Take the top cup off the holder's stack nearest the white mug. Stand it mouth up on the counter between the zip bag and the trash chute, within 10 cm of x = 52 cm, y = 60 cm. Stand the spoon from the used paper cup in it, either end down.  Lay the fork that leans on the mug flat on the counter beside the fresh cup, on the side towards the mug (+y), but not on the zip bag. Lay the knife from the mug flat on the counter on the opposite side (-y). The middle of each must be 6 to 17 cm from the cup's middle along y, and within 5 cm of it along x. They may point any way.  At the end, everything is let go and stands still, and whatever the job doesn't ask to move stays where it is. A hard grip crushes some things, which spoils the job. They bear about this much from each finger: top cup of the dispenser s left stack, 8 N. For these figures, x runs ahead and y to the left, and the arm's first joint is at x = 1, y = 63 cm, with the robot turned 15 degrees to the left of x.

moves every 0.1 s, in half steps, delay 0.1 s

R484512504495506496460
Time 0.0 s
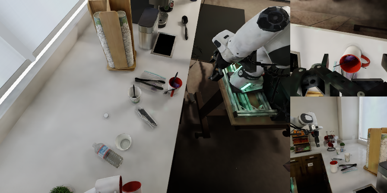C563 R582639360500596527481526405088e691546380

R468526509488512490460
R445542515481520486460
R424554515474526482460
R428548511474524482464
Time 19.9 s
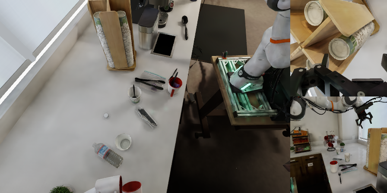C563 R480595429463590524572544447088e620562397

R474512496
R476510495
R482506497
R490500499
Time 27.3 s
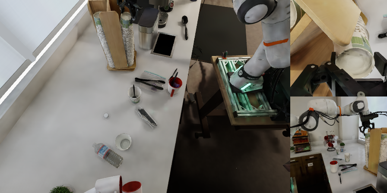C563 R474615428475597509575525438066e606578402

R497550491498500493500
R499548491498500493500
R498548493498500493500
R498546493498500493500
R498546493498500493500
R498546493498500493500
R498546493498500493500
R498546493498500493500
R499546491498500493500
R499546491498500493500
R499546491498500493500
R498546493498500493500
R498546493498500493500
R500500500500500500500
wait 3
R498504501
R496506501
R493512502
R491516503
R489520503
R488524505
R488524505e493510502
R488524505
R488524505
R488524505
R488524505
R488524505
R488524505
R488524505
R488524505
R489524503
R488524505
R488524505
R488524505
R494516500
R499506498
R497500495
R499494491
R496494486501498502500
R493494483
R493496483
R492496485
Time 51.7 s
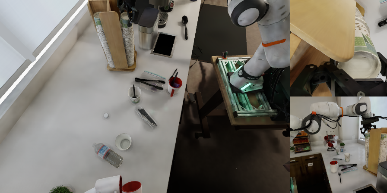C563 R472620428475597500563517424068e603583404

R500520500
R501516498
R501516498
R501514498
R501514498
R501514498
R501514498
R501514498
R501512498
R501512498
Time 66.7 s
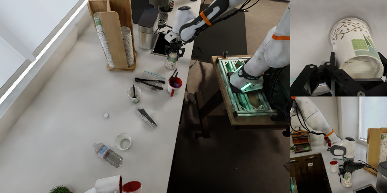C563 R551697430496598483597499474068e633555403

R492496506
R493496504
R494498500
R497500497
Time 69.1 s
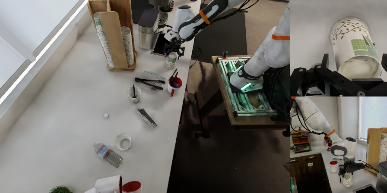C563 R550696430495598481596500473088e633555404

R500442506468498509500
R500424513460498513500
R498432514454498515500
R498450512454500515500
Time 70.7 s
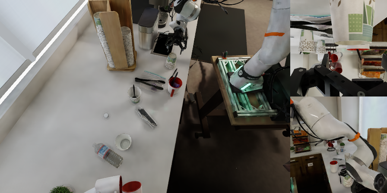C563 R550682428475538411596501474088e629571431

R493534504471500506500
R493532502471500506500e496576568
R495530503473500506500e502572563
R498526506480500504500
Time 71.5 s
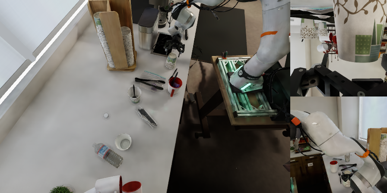C563 R548685427473519406596502473088e628583442

R510514503
R511514504
R510512503
R506506502
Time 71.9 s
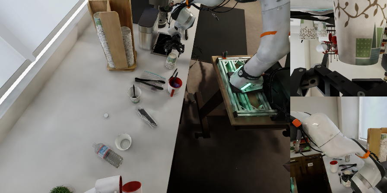C563 R549687428474519405596501473088e628584443

hold
hold
hold
hold
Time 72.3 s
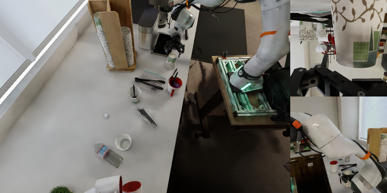C563 R549687428474519405597500474088e628584444

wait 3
R502506499
R501514498
R501514498
R501520498
R499524498
R498528499e504518516
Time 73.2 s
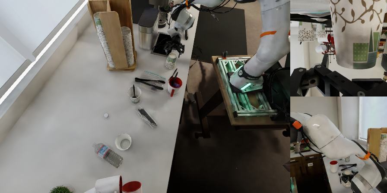C563 R549688428475519405597499474088e628585444

R496532499500502500500e505520518
R493530502
R493526504
R492522506
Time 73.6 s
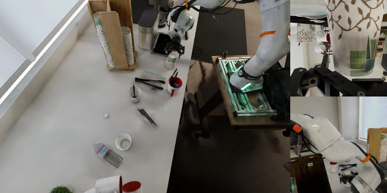C563 R550690427475517405597499475088e628587445

R490518505504504501480
R490516505504502501480
R491514503504502501483
R491516503504502499492
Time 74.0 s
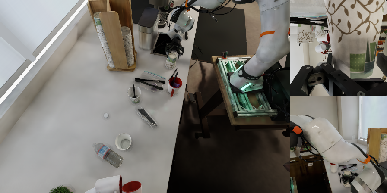C563 R549691427475517405597499474067e628587446

R493514502
R496510501
R499504502
hold
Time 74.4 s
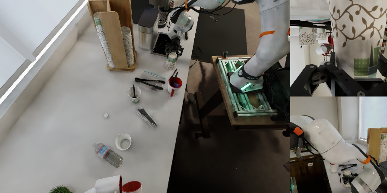C563 R549692427474519405596499474067e628588446

hold
hold
hold
hold
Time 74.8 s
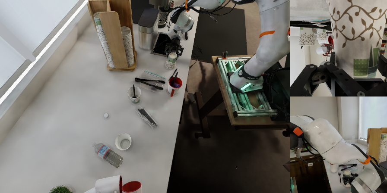C563 R549692428474519405596499474067e628588446

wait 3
R500502500
R500506500
R500510500
R500514500
R500516500
R498518499e508514515
R498518499e510514516
R498516501
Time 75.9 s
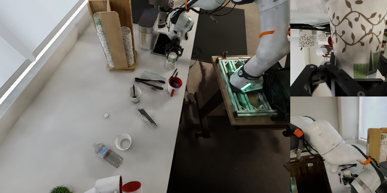C563 R549694427475519405597499474068e628589447

R499516502
R499520502
R499524502
R499526502
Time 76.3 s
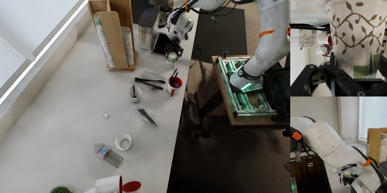C563 R549694427474518405596499474068e629590448

R499526502e506518514
R499524502e506518514
R499524502
R499524502
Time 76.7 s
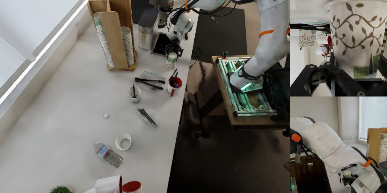C563 R549695427475518405597499474068e630591449

R499524502
R499524502
R499522502
R499522502
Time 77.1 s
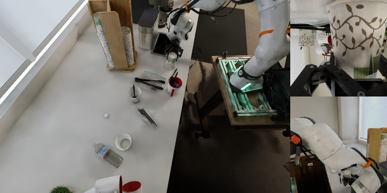C563 R549695427474517405597499474068e630591450

R499522502
R499522502
R499520502
R499520502
R499520502
R499520502
R499520502
R499520502
R499520502
R499504502
R499488502
R499456502
R499422502
R502422501
R507432498e526446483
R514450490e522458488
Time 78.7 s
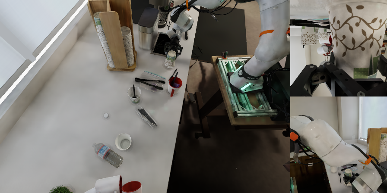C563 R546690429474520406596500473068e631589449

R517466486
R517476486
R517478486
R512478487
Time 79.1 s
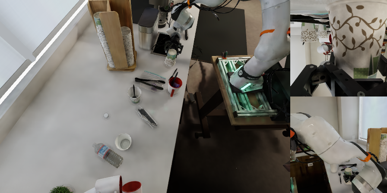C563 R548688428474519405596499473068e633586449

R509480492
R503484497
R500490500
R498496501
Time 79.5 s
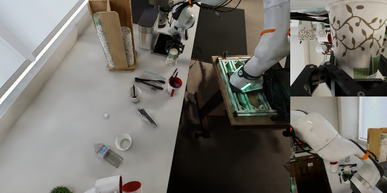C563 R549685427475520405597499474068e634584448

hold
R496502501
R496502501
R495502503
R495502503
R495502503
R495502503
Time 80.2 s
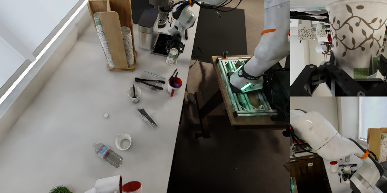C563 R549685427474520405596499474068e634583447

R498504501
R498504501
R498504501
R497502503
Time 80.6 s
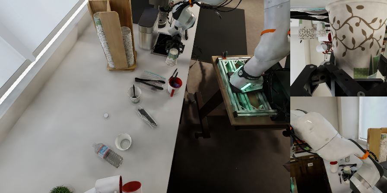C563 R549685427474519405596498473068e634584448

R497500503
R497500503
hold
R499500502495504484500
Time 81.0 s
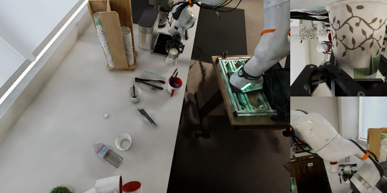C563 R549685427474519405596499473068e634584448

R500500500490508464500
R500500500480514429500
R501500496473518404500
R502498494466522379500
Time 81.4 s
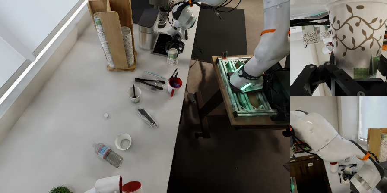C563 R549686428472518406590472468068e633584447

R500496494463524361500
R502494494460524352500
R502492494460524350500
R502490494472518387500
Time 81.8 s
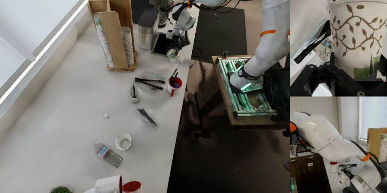C563 R548687428473517405545416471068e630585446

R504490495472518385500
R504488495468522373500
R506486495463524361500
R506486495472518393500
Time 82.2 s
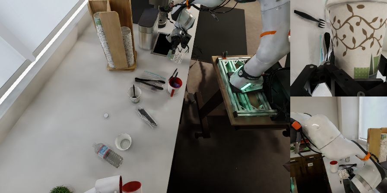C563 R548687428473517405486402486068e628585444

R504488495472520387500
R504488495468522373500
R504488495464524359500
R504486493473518391500
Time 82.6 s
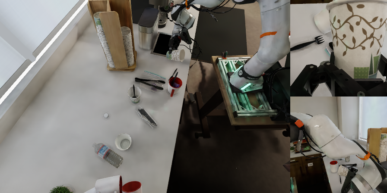C563 R548687428473517405434425505068e625584442

R504486493472520387500
R504488493468522373500
R510506476481520390500
R515526459497516415500
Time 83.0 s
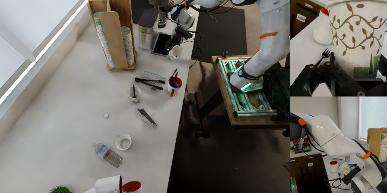C563 R548687428473518405406473521068e623584439

R517544451507512442500
R517554451511510457500
R519550460512508468500
R517534472510506476500
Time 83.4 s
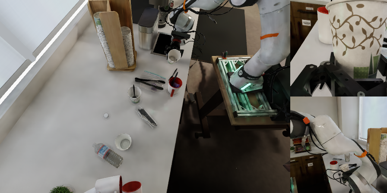C563 R549695422475526407403493524068e621583436

R515528486508506481500
R511524493507506485500
R509526497505506489500
R507526496505504489500
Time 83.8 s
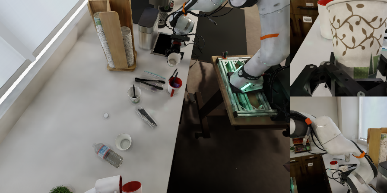C563 R550698421475529407403496525068e620583435

R506528494503504490500
R506530494503504490500
R506532495502502492500
R503530497502502492500
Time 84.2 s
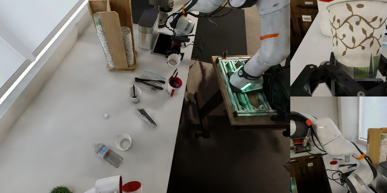C563 R550701421475529408403498525068e619584436

R501522496504502493500
R500518500504502495500
R498512499504502495500
R498510499504502495500
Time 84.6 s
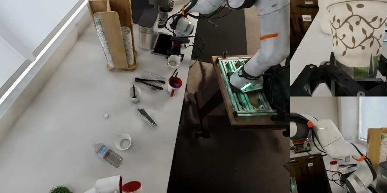C563 R551702421475529408403498526068e619585436

R498510499504500495500
R498512499504500495500
R501510498
R501508498
R501504498
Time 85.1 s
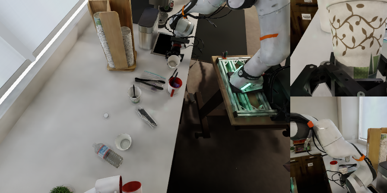C563 R551703421475530408403499526068e619585436

hold
hold
hold
hold
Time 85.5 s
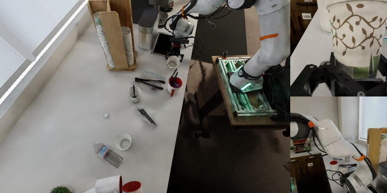C563 R551704421475531408403500526068e618585436

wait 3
R505502506
R507506511500500500500
R508508515
R509508519
R508510521
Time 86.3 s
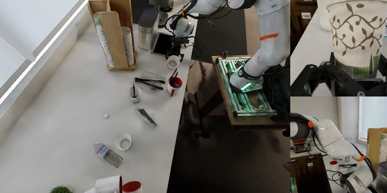C563 R551704422475531409404501527068e618585436

R510508522
R510506516
R512508516
R514510517
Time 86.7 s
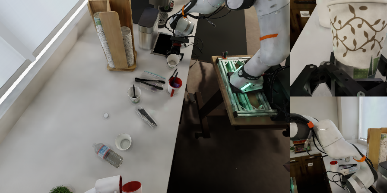C563 R551705425474532409404500528068e618586436

R515510513
R515510513
R515508513
R515504511
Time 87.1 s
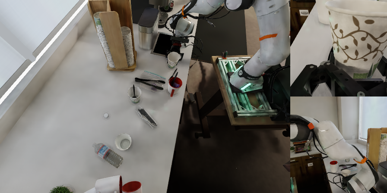C563 R551707427473533409404501528068e618588437

R514502508496496501500
R513498504496496501500
R512496502496496501500
R513494500495494503500
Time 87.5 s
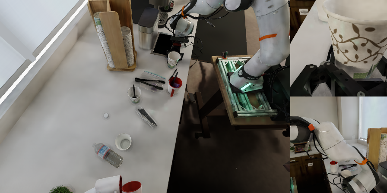C563 R552708428473533410404501529068e618589438

R511494499495494503500
R510494501495496503500
R506496500
hold
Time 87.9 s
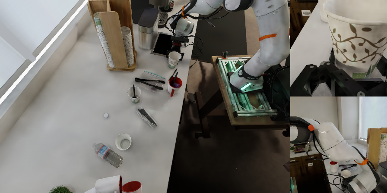C563 R553707428475532409404501527068e618589439

hold
R499498498
R497498497
hold
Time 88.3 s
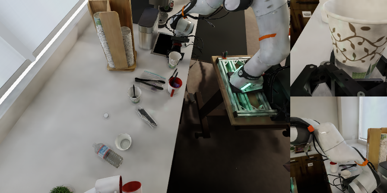C563 R553707428475531408404501527068e619589439

hold
hold
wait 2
R502500501501500498520
R502500501501500498520
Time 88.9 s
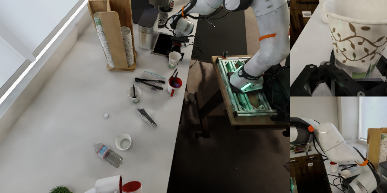C563 R553707428475531408404500526070e619589439

R500500500501500498517
R500500500501500498508
hold
hold
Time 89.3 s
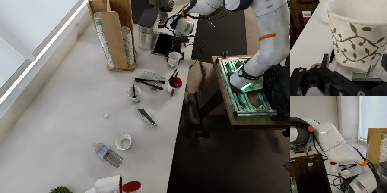C563 R553707428475531408404501526088e619589439

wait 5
R504492516
R509484532
R515468555502500501500
R520454571502500501500
R517418560516498501500
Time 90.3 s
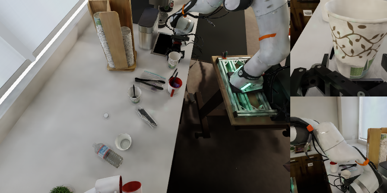C563 R554705434476532408403501526088e620587439

R513388540530494499500
R507360511541490496500
R504346487550488494500
R498354466556488494500
